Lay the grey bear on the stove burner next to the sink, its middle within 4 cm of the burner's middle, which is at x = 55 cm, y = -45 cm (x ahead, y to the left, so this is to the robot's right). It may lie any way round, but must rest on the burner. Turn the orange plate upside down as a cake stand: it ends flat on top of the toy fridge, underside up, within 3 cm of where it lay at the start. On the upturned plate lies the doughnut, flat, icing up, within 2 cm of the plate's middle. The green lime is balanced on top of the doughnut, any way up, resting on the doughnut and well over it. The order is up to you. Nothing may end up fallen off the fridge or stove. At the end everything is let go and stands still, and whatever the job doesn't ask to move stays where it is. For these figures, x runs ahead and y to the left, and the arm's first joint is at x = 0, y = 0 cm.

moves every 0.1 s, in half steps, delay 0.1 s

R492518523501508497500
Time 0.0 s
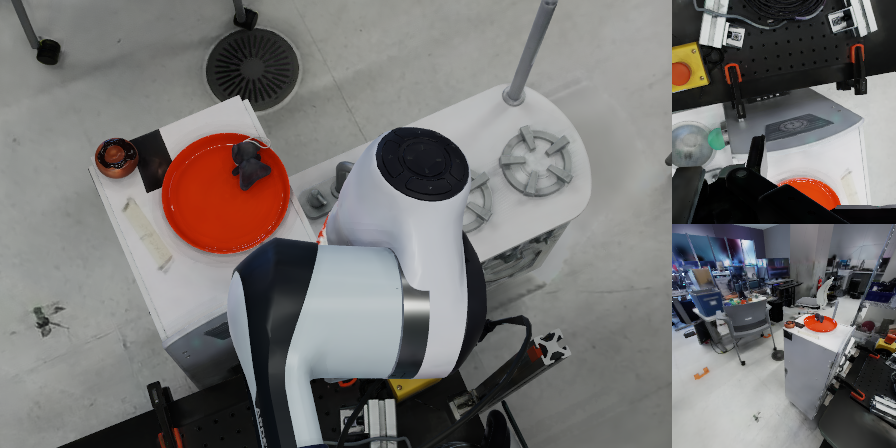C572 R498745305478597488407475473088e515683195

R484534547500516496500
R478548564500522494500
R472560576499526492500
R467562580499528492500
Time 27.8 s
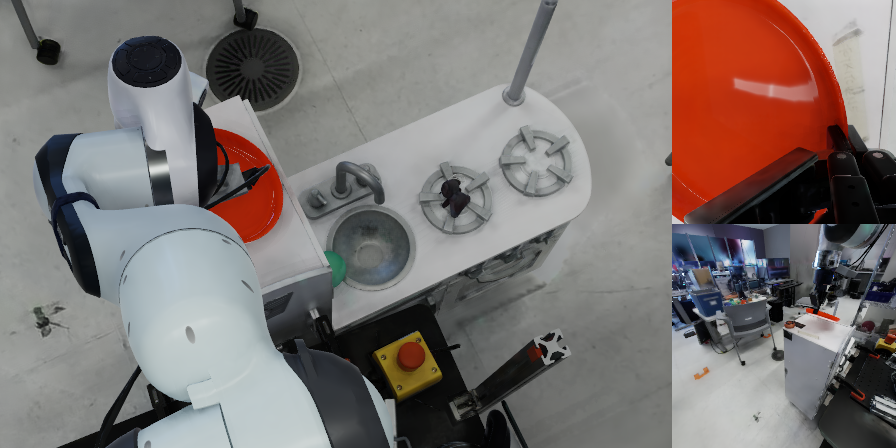C572 R444802361488599494411486457004e485680266

R498502505
R500504504
R499506503
R499504503
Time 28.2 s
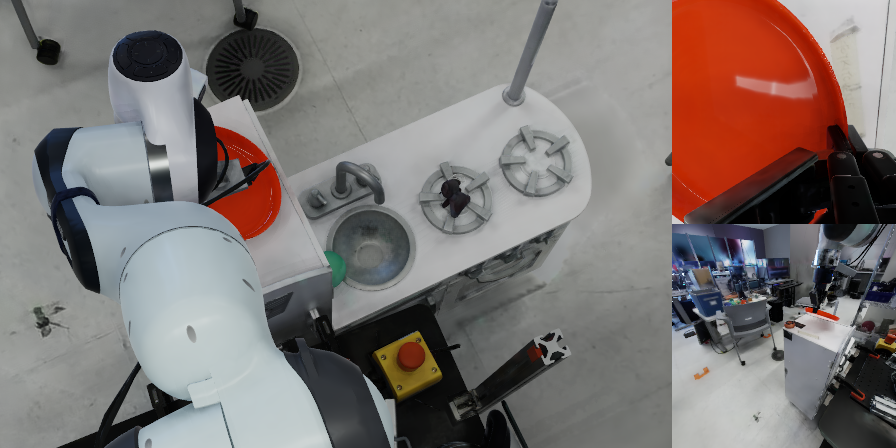C572 R443802362487599494411486457004e485680266

hold
hold
hold
hold
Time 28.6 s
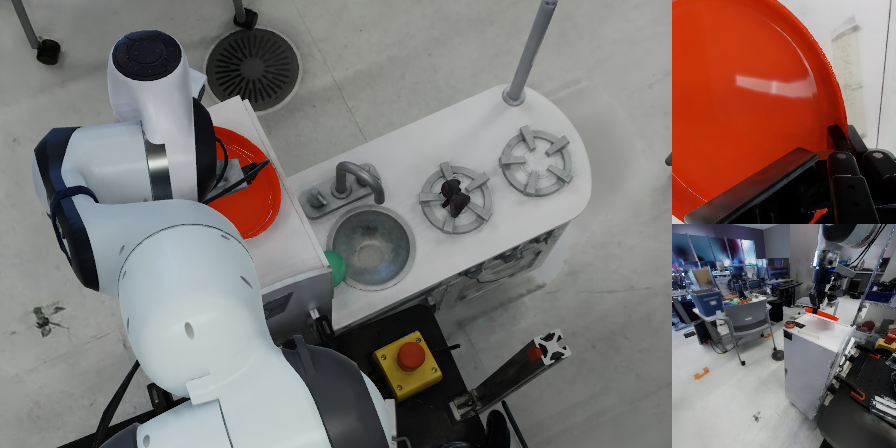C572 R443802362488599494411486457004e485680267

hold
R501478502494500513497
R500458506488502529497
R506442509481500540497
R510434509479500545497
R512438508480498547497
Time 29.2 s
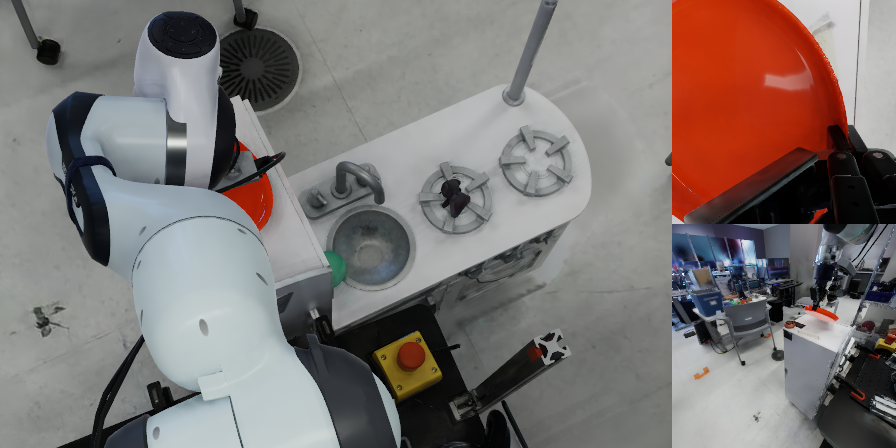C572 R443794363468593484415464461004e488680268

R511444506480498547497
R511454506479498545497
R510462509479498545497
R513472512479498545497
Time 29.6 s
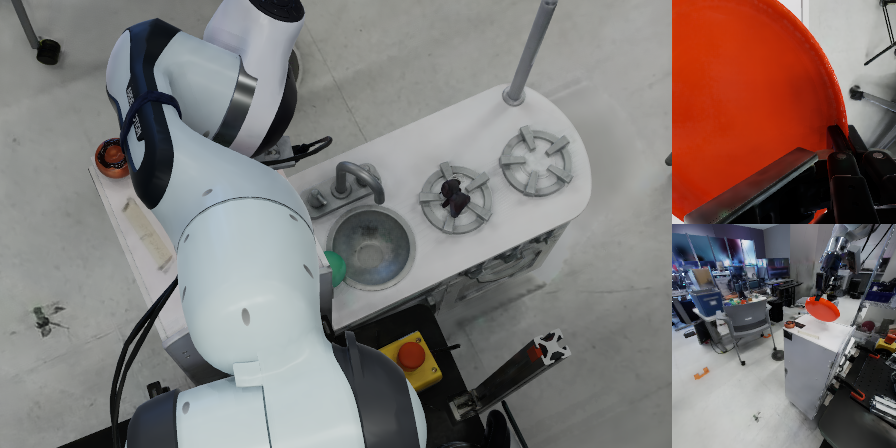C572 R445786362448582476426443465004e492681271

R514478514479498545497
R519482516479500545497
R520486518478500543497
R522490517476500544497
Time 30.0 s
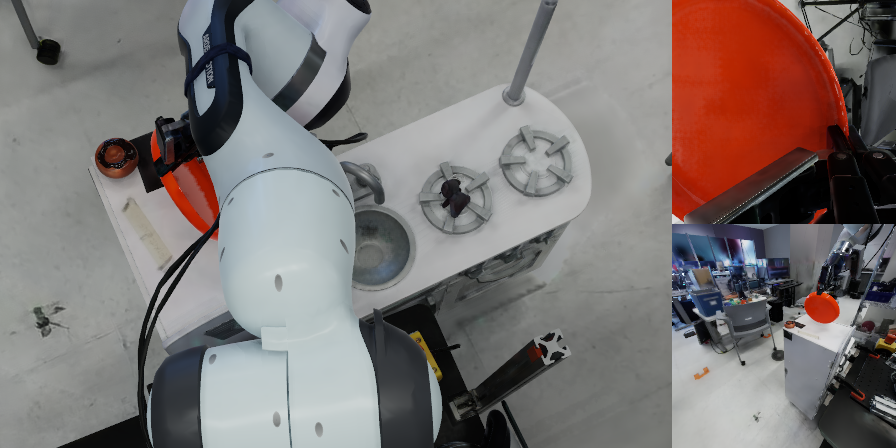C572 R446781363430563468443423472004e495686278

R522492517476498544497
R522498517477498546497
R523504519477498546497
R522512517476498544497
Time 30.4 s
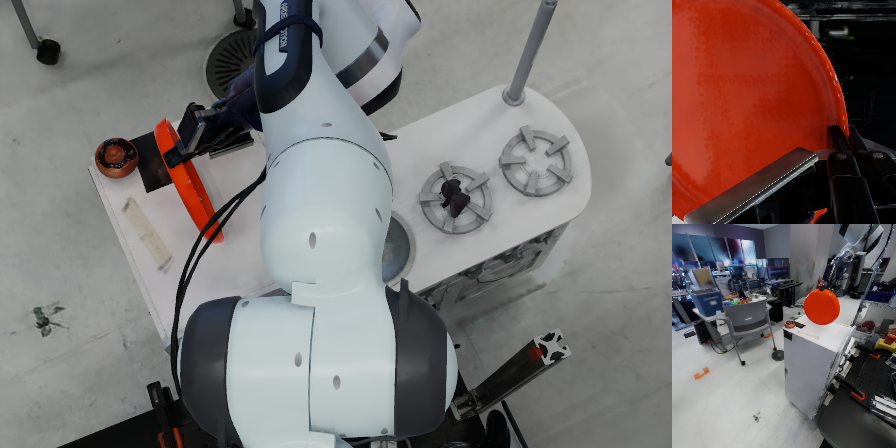C572 R450778365417540462464408482004e499693288

R522518517476498544497
R520524518474498544497
R520528518475498546497
R521536515475498546497
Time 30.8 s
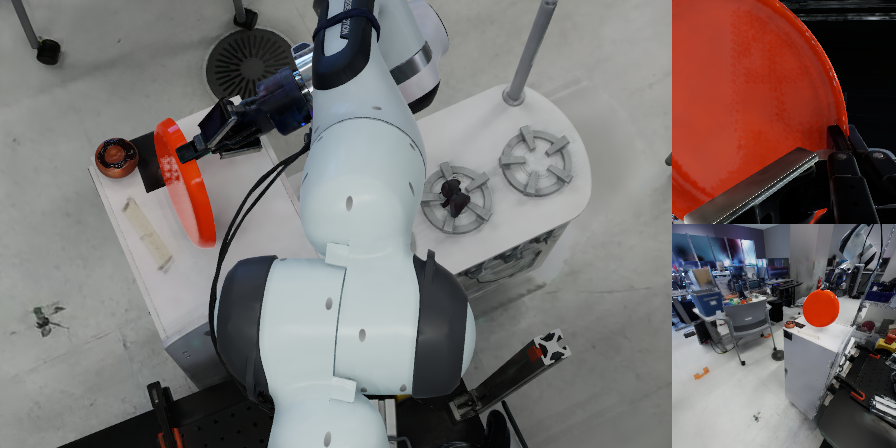C572 R453779366410514459488401493004e505704298

R521542515475498546497
R518544514477496541497
R516542513480496536497
R514528508487496520514
